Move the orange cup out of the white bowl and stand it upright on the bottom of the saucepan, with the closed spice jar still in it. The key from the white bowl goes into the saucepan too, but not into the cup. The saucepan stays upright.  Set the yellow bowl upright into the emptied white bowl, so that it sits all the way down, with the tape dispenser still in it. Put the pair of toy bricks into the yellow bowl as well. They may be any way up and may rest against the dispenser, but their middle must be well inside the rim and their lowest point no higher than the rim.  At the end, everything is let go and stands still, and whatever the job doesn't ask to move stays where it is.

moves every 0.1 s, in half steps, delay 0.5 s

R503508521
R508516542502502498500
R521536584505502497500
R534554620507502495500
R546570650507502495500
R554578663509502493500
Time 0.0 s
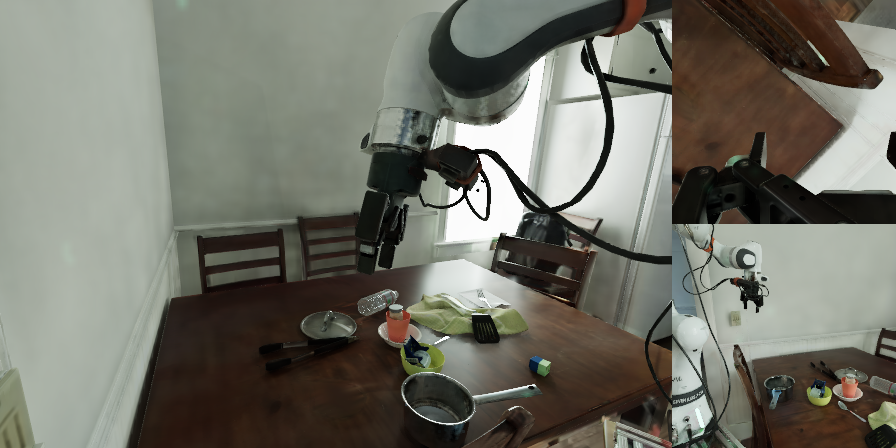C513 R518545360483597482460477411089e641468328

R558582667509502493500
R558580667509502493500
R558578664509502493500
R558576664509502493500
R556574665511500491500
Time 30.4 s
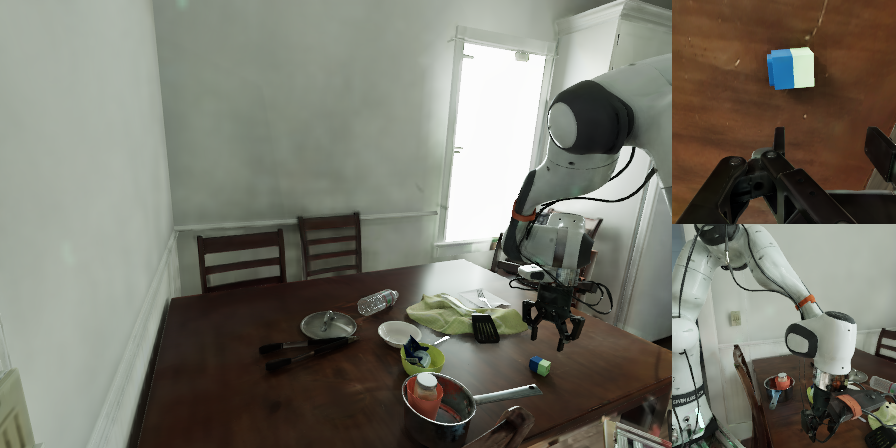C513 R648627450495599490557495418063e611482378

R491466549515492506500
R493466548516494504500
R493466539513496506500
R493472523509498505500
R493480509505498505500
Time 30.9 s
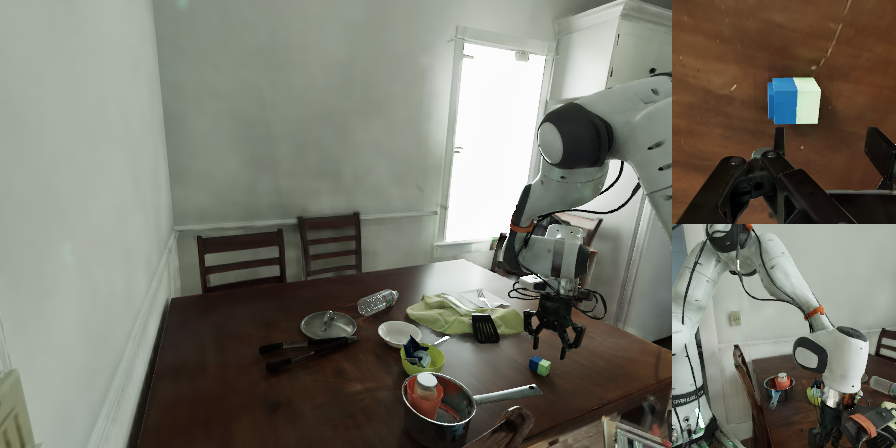C513 R651634452496599488564493423063e613487386

R494492499
R497500492
R498508488
R500508488
R501506492
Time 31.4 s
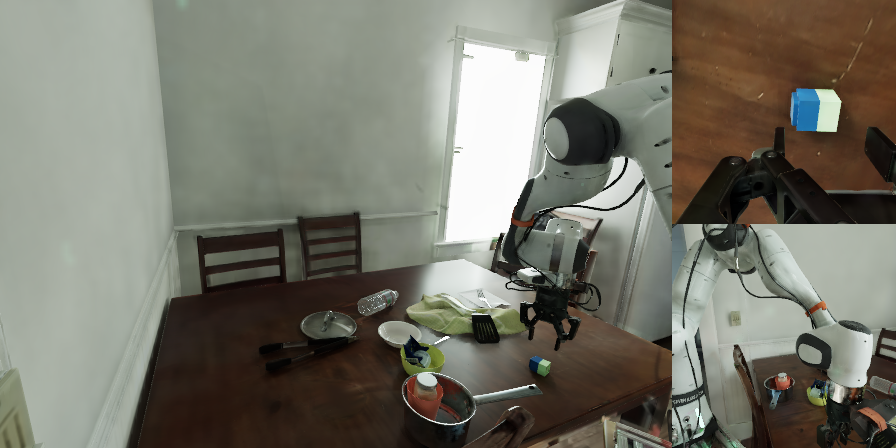C513 R651630459494600495566500425063e615486385

R502504498
hold
hold
hold
R504518503500504498500
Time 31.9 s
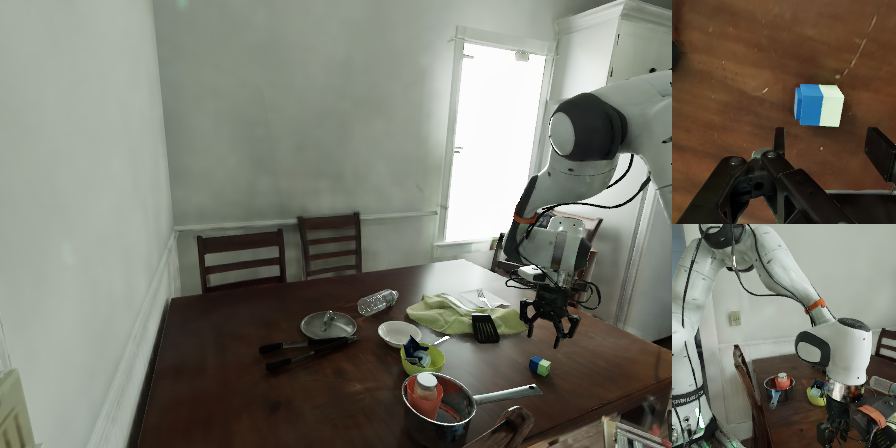C513 R650630458493600494566500425063e616485384

R505534505500506498500
R505556505500510500500
R507574507500512500500e521536549
R505578505500512500500e529538552
R505576505500510502500
R502562502498510502500
R500550502500508502500
R497534508500508502500e523518523
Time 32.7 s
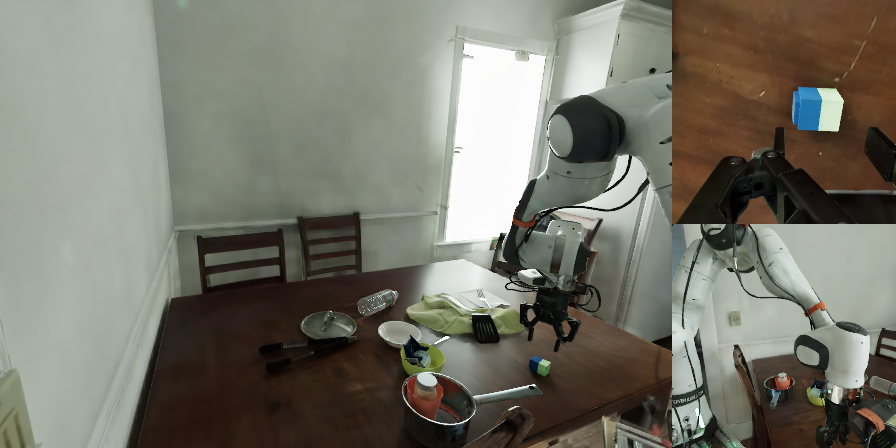C513 R650633458494600495566500425063e616486386

R497524510500506502500e522512517
R499516510500506502500
R505510509500506502500
R505508509500506502500
R503508506
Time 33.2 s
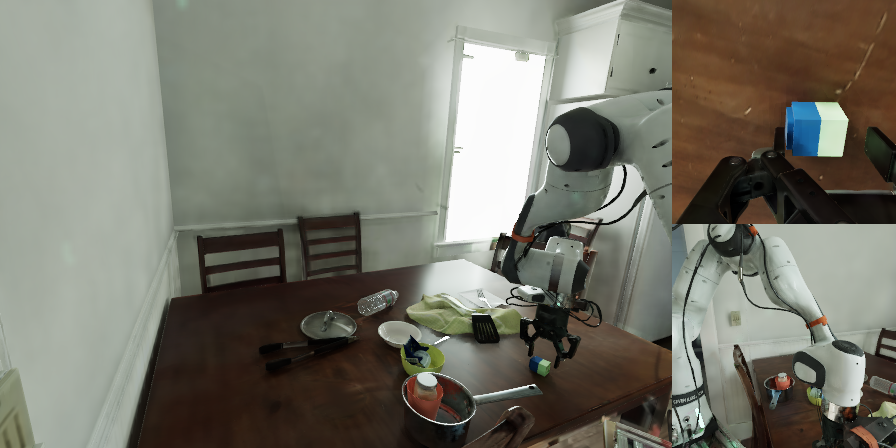C513 R651643456495600494564499423063e620490391

R503508505498504500460
R502508502498502500460
R500508500498502500460
R498506500498500500460e512502504
R500504500498500500460e512500502
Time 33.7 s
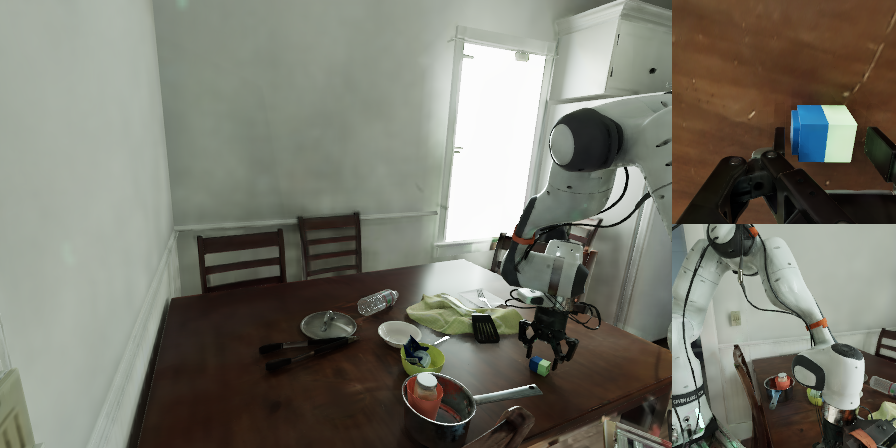C513 R650645456494600496563500422063e622491392

R500502498498500500462
R501502496500500500462
R499502496500500500462
R499502494
R499502494
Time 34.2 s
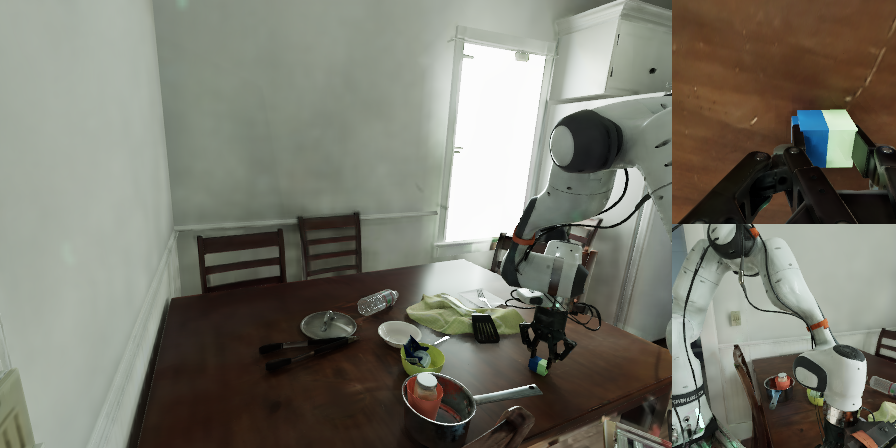C513 R651646457494600495562500422038e623492393

R499502494
R499502494
R499502494
R499502494
R499502494
R497478490
R496454483
R470414486500496500490
R443376488500492502490e508418402
R390368493500486502490e498416395
R349376495501482504490
R319408493501478504490
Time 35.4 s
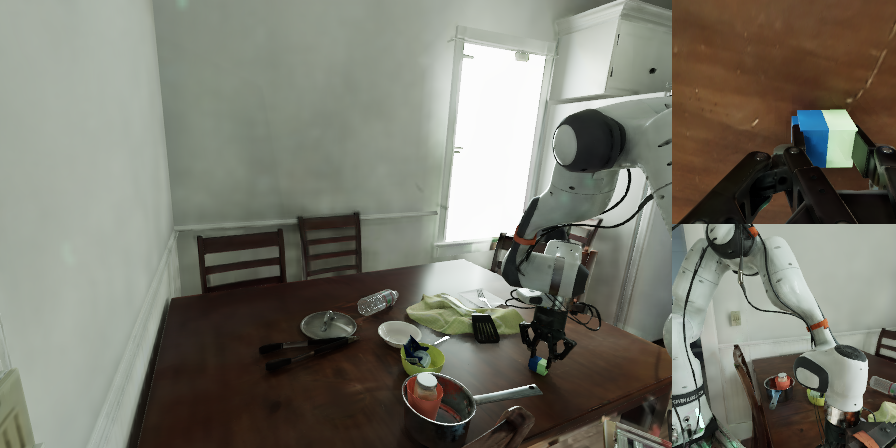C513 R651645458494600495562500421038e624491392

R307438491499476504490
R307462491498474502490
R315476495496474499490
R320480501496474499490
R321480510498474500490
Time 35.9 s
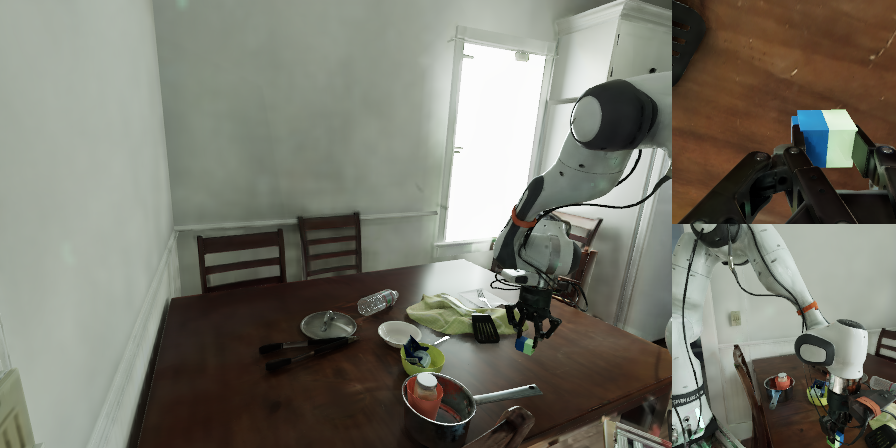C513 R633628461495600495569500427038e623483382

R330482515498476500490
R340486516498478498490
R376488517496482497490
R409488516496486497490
R452492513496492497490
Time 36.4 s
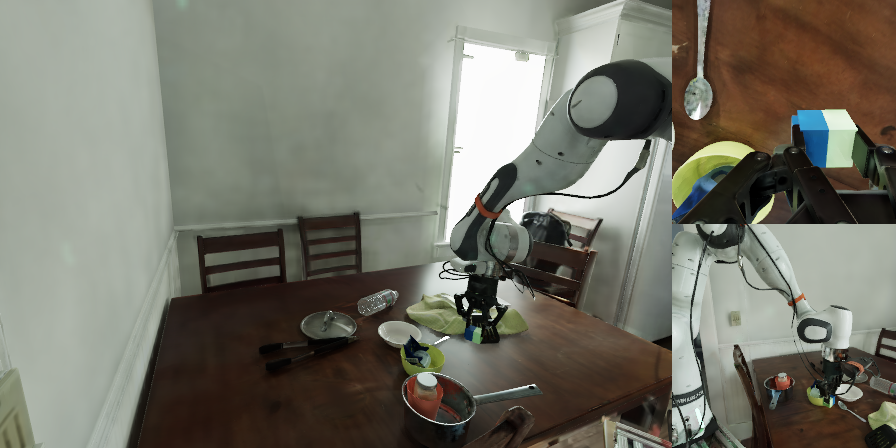C513 R596623461495600494580501440038e614481377

R481496509
R495498505
hold
hold
R500494498
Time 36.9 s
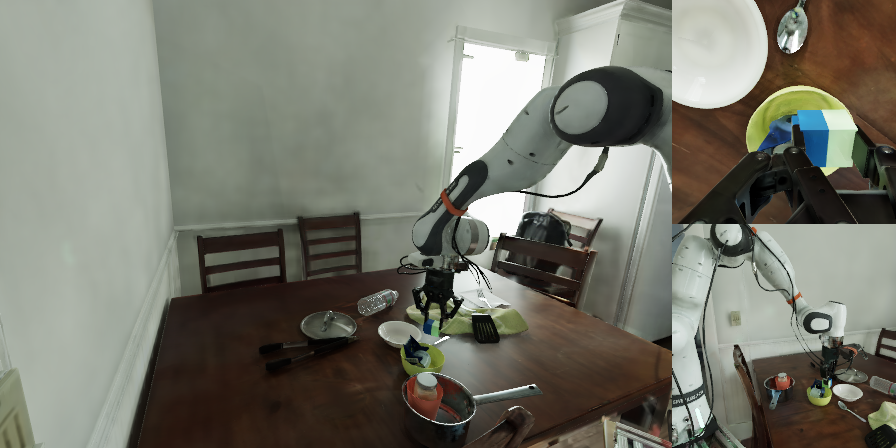C513 R572621463495600494587501450038e608483378

R500494500
hold
hold
hold
hold
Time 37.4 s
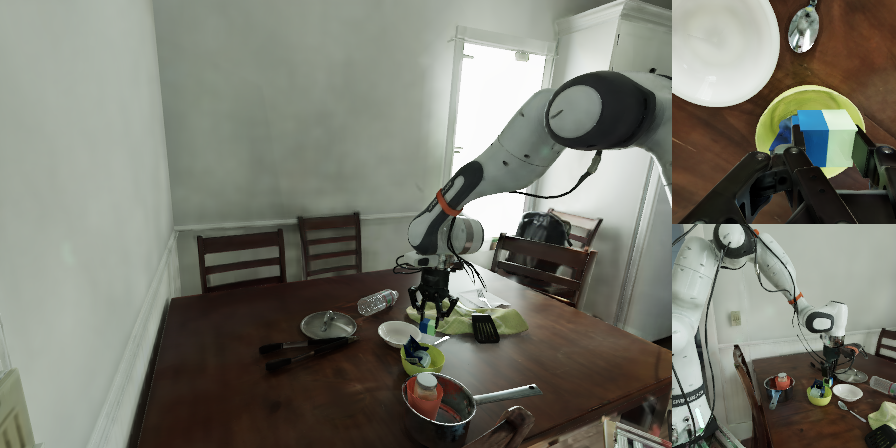C513 R572621463495600493587500450038e607484379

hold
hold
R498520500
R496538501
R492552501
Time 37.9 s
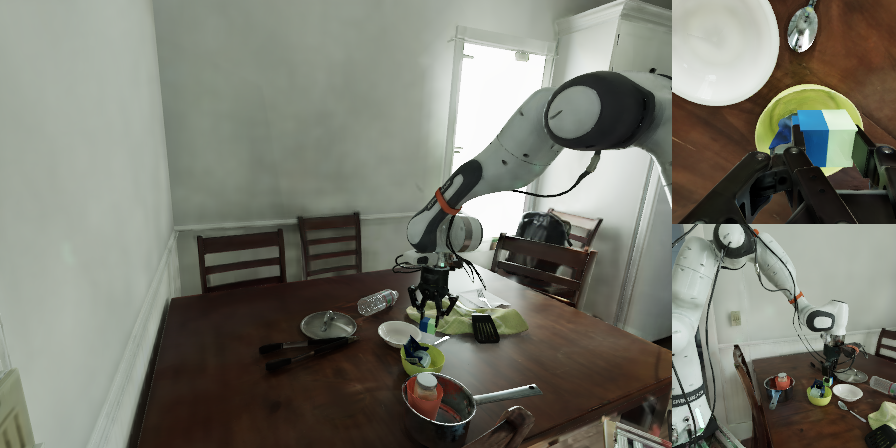C513 R572620464496600492587500451038e606485379

R488560502
R486560502
R482556500
R482550500503502505490
R482544500503502506490
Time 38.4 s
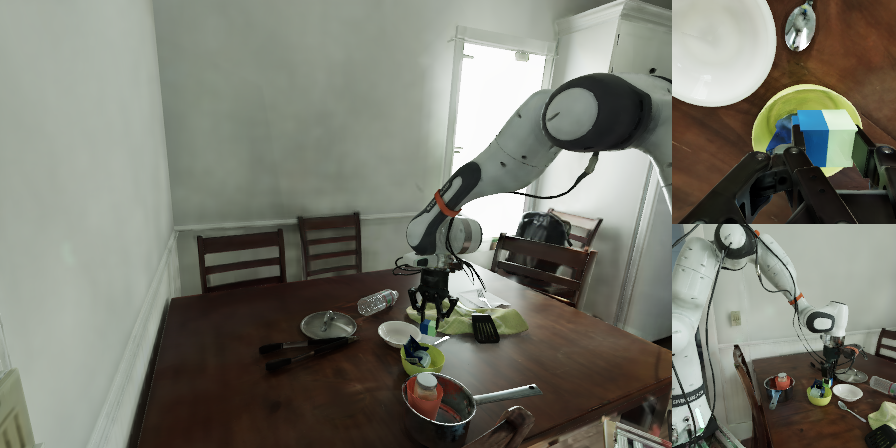C513 R572623463497600491587498451038e605485380

R482538501503504506490
R482538501503504508490
R484542496501502508490
R487542494503502506490
R488528496503502506490
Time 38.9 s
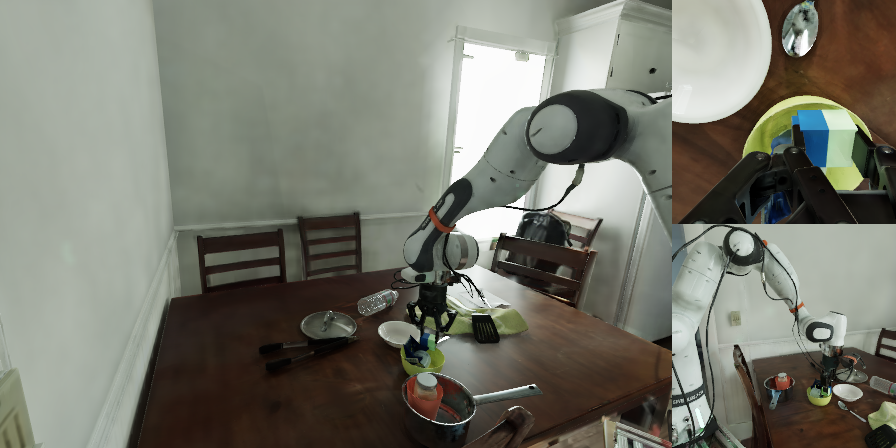C513 R572633462500600491587496451038e602490384

R488516500503502508490
R488506500503502508490
R486500502503502508490
R488500502503500508490
R488500500503500508490
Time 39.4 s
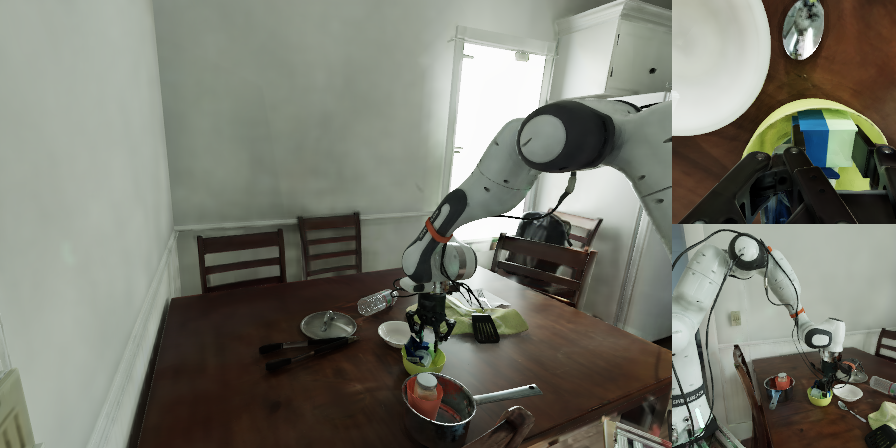C513 R572639461500600492587496451038e601493386

R490500499501500506514
R496502497499500504508
R501502496500500502508
R503502496
R503502496
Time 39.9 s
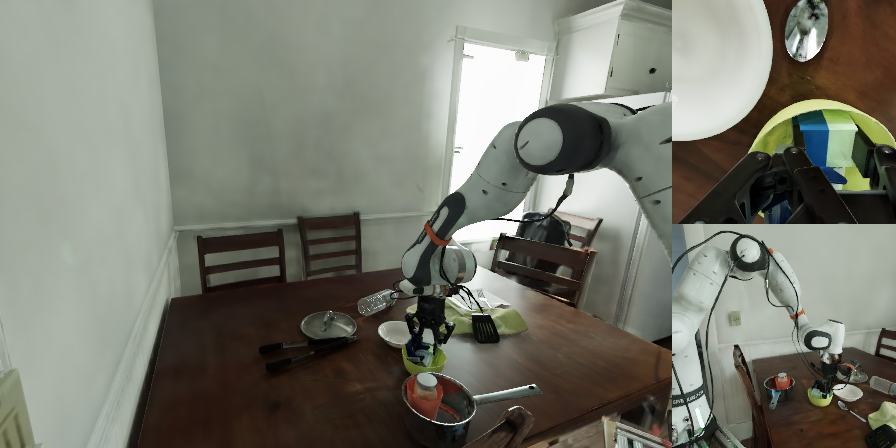C513 R571640461498600493587498450038e600494387

hold
hold
hold
hold
hold
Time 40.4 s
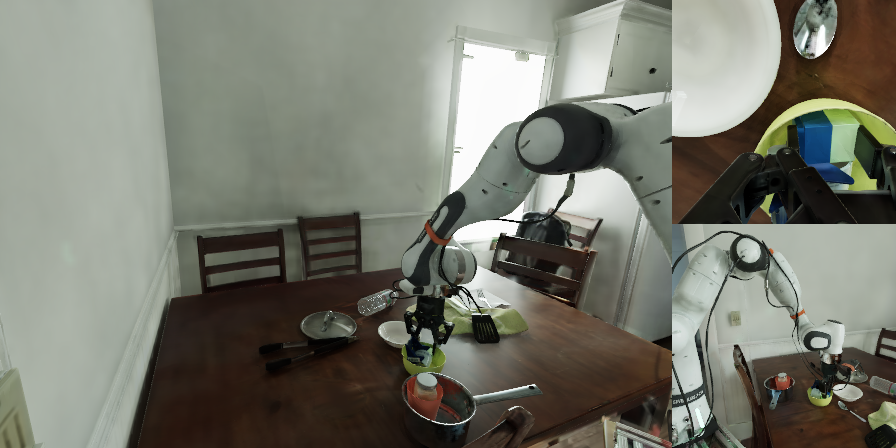C513 R570641461496600493587500450046e601494387

R502482498
R505466497
R506438497
R511412493
R516386486500500500500
R521370481
R537386453507500505483
R552408429517500510483
R566456404522500515485
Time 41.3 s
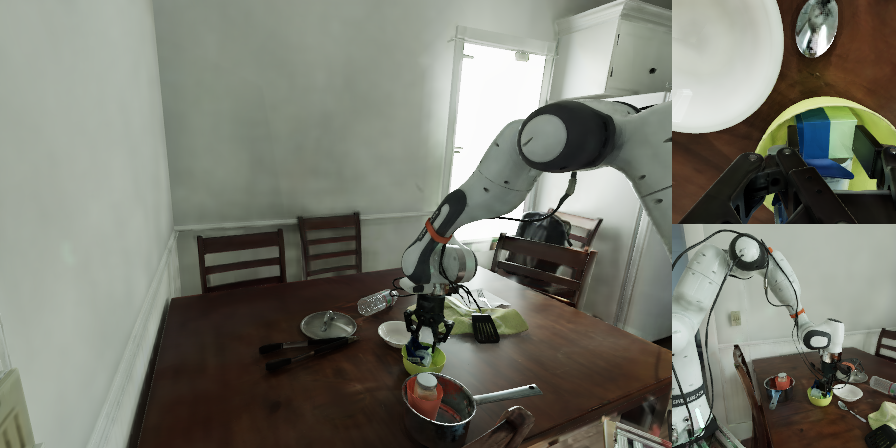C513 R570638462495600494587501450046e602492385

R571492393528500518495
R560524405520500513500
R547542426513500508500
R524530455508500503500
R509514481
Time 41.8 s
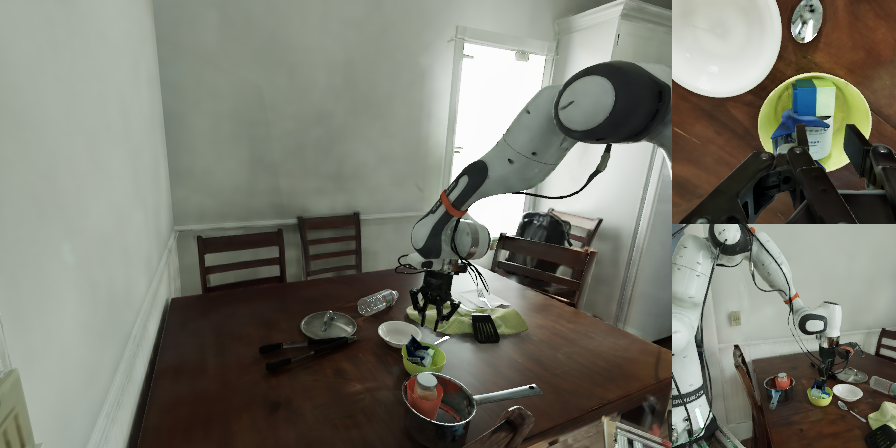C513 R572621459490599499586508450031e608482375

hold
R495494505
R495494505
R497494506
R495494505
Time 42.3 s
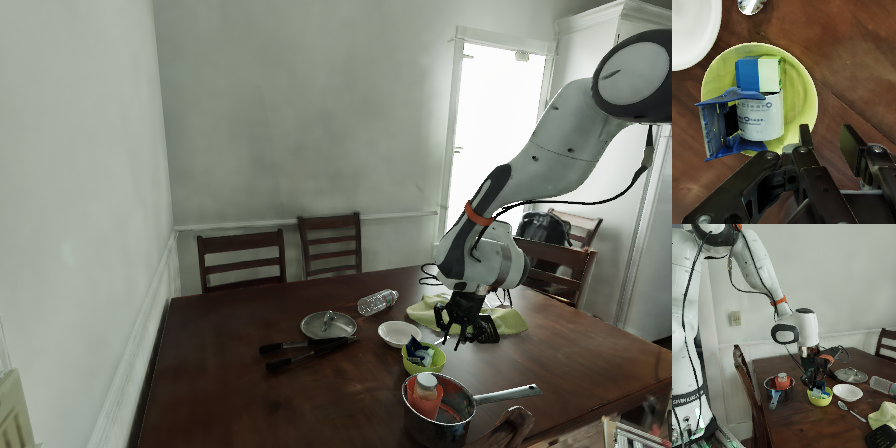C513 R581626445483598510585520451029e613476368

R495494503
R495496503
R498498500
R498498500
hold
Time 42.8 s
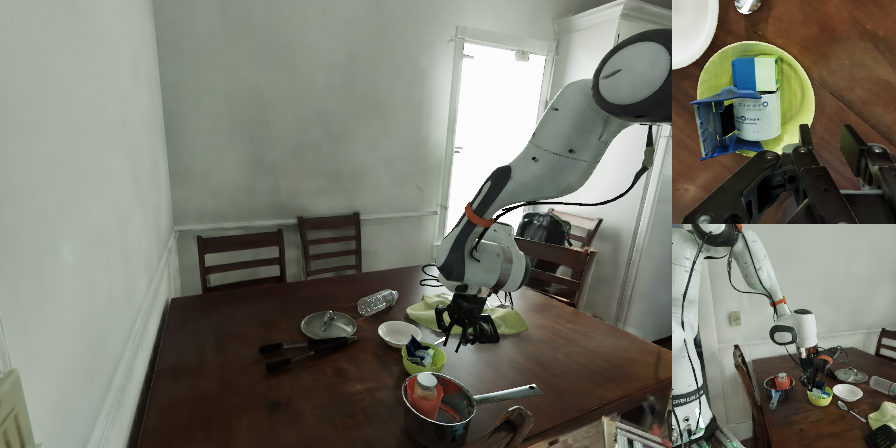C513 R581626445483598511585520451029e613476368

hold
R497526506
R494552515
R491576519
R491596523
R494594517e497558594
R496584512e508552586
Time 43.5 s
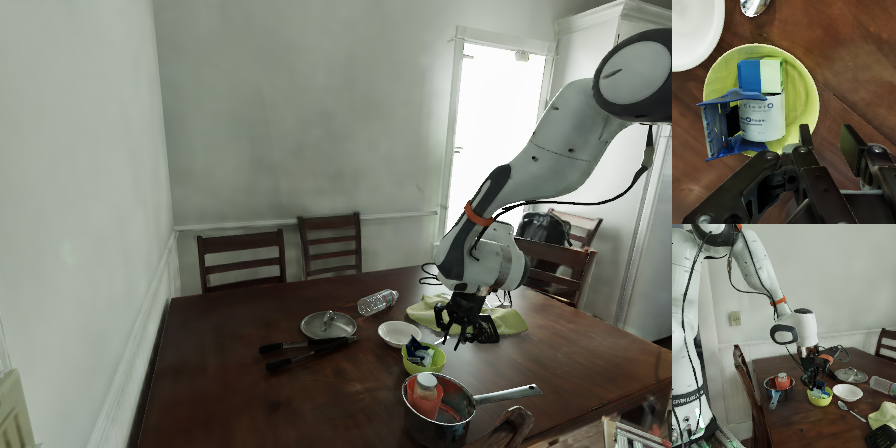C513 R581625446483598512585521451029e613476368

R499560508
R501536510
R497520510
R495512507
R495512505
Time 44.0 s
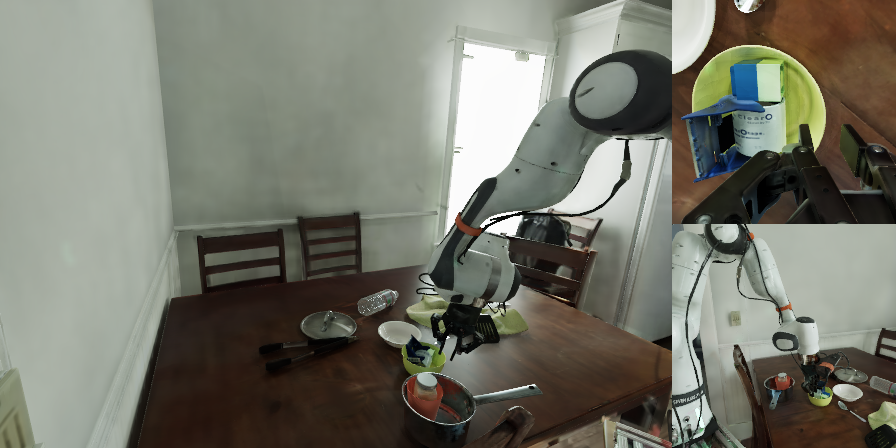C513 R579635446482598511585521451029e611481376

R497512504
R500514502500500498472
R502512502498500500472
R502510502498500500475
R501504504500500500484
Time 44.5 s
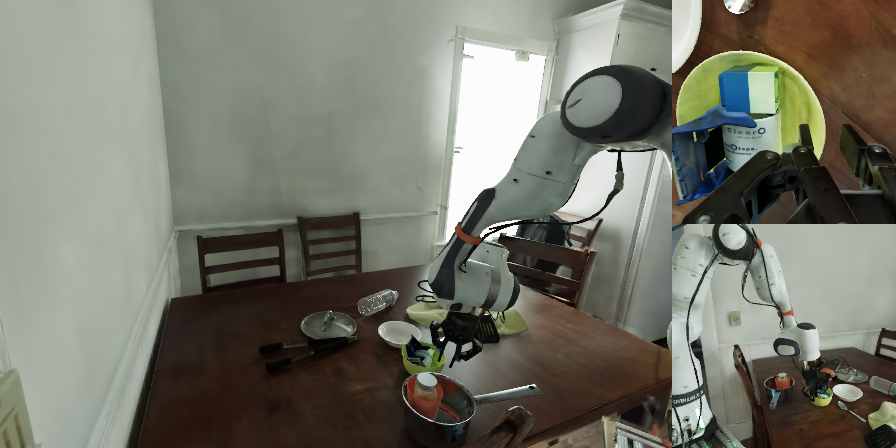C513 R579639447482598511585521452029e613484382

R500500502500500500493
hold
hold
hold
R501482496
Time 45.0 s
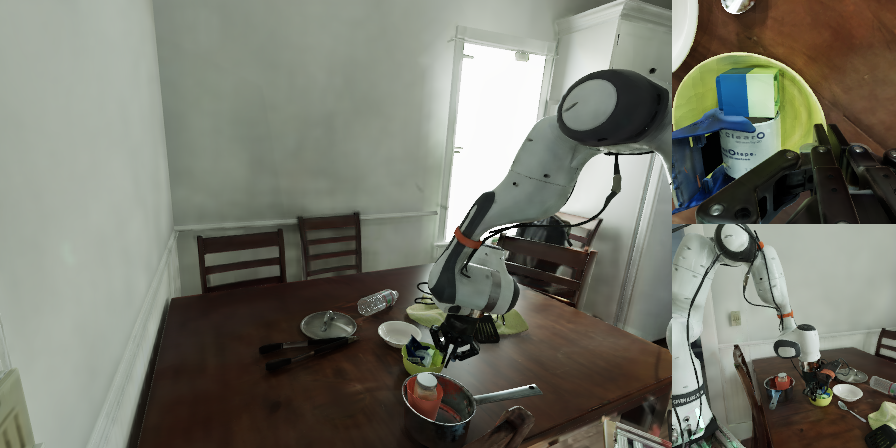C513 R579641447482598510585521451005e613485383

R503466492
R501436496
R500410498
R492400529e521454436
R482402560e518466456
R470426601
R463454636
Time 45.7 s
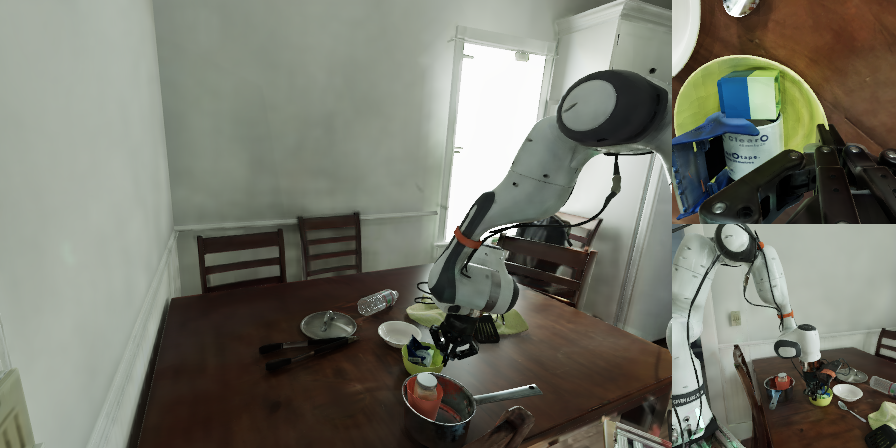C513 R579640448482598511585521451003e613485383

R460480646
R458500646
R463516610
R469520578
R478516543
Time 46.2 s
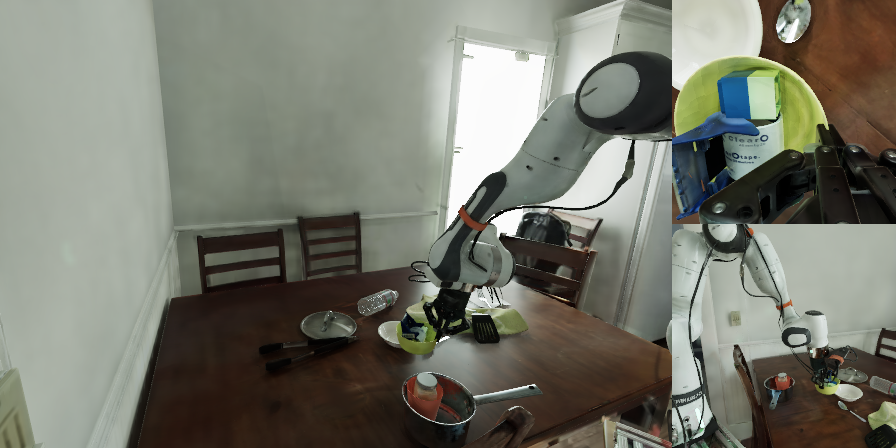C513 R575626458482598512585521452003e615481378

R487506520
R493498507
R496492501
R496492499
R496492497
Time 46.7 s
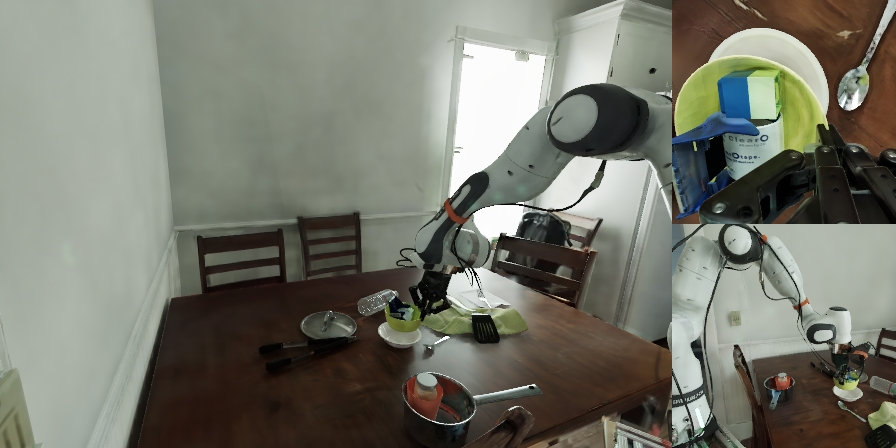C513 R570626480481598512585522451003e613489387

R496492497
R499494496
R501496496
R503496496
R502496498
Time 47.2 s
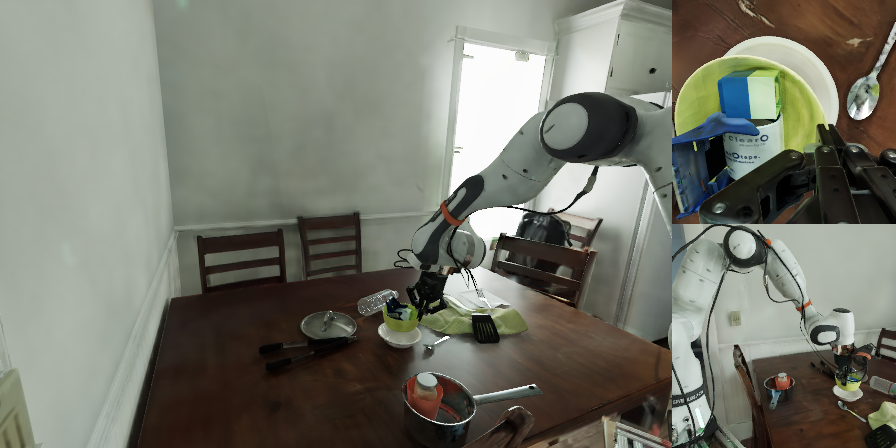C513 R569626482482598511585521451003e612491389

R502496498
R500496498
R500496498
R501496496
R501498496
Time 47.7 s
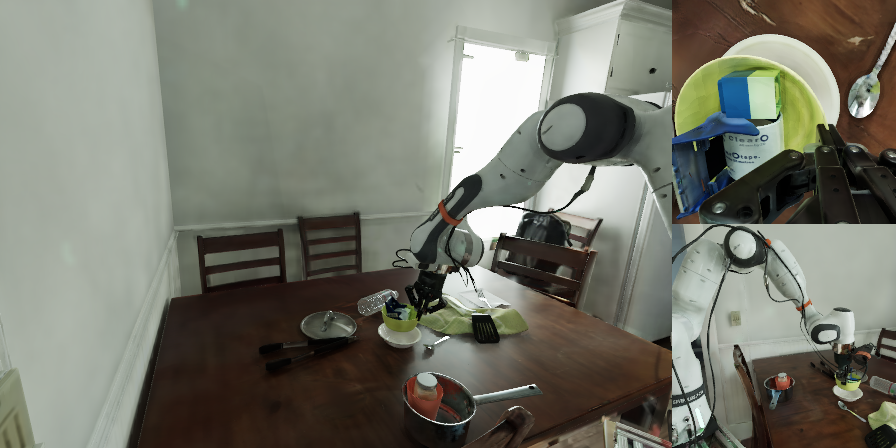C513 R569626482483598510585520451003e611491389

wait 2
R501502496
R500520500
R499538504
R499554506
R496566512
R496568514
R494562517
R492550517
R490540517
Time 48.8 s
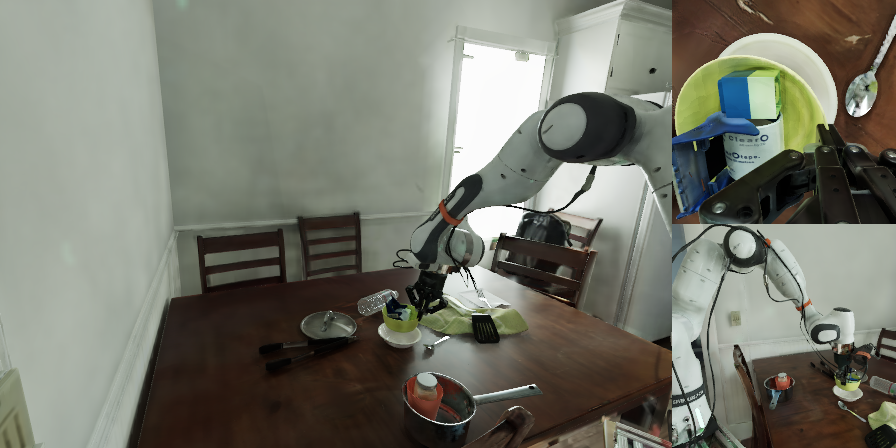C513 R569627481483598509585520451003e611491389

R490528517505498505498
R488522516503498505498
R488518516
R490516517
R490516517
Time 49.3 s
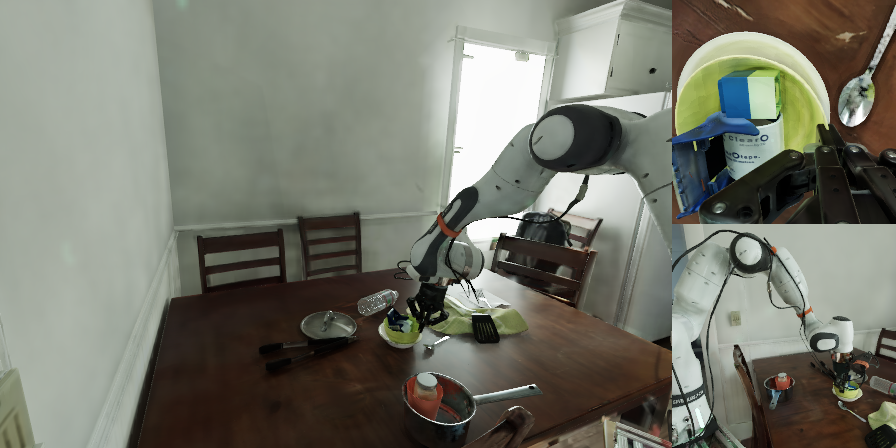C513 R570635479484598508585518450003e610495393

R490518515
R490516515504498503516
R494514511502498502516
R497508508502500502513
R499502504502500502505
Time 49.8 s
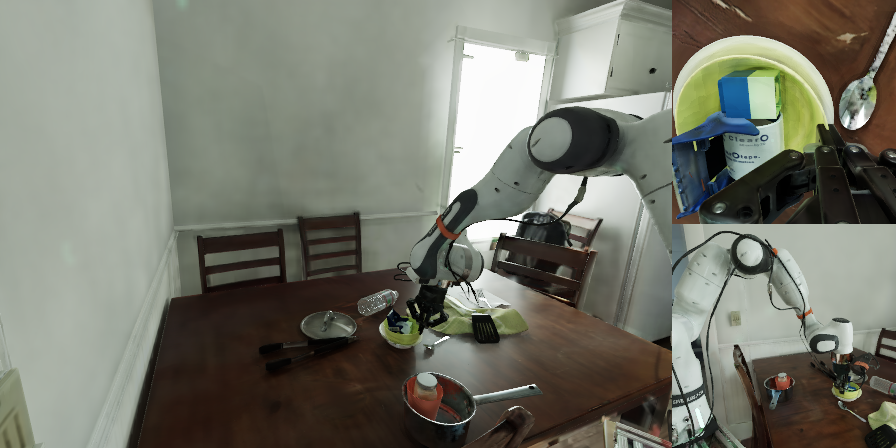C513 R570636480484598509585519450003e610496394

hold
R500496498
R499496496
R499496496
R501496496
